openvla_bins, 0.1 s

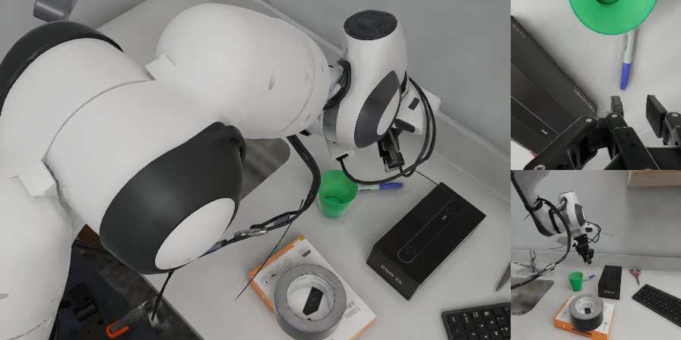R 245 -21 948, 27 50 82, -14 -82 55, 25. Camera 897, 0 -56 -83

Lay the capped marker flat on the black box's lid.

129 131 132 128 126 131 108
